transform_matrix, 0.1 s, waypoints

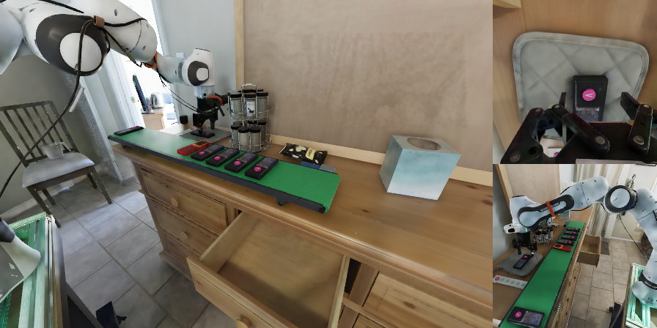R 723 198 38, -2 10 -100, -97 -25 0, 80. Camera 250 -611 335, 59 66 -47, 73 -68 -4
matrix: 0.245 -0.969 -0.024 0.723 -0.965 -0.246 0.096 0.198 -0.099 0.000 -0.995 0.038; gripper: 0.080

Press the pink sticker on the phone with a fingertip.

matrix: 0.243 -0.970 -0.015 0.696 -0.969 -0.243 0.042 0.193 -0.044 0.004 -0.999 0.038
